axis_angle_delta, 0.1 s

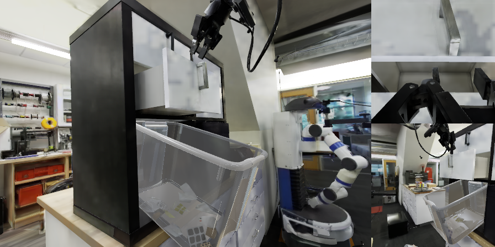R 652 36 597, 61 0 -79, 2 100 1, 48. Camera 376 521 337, 57 -82 4, -82 -57 -5

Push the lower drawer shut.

position: -3.6 -0.6 -4.0; rotation: -0.19 -0.01 -0.98 0.5; gripper: 4.8
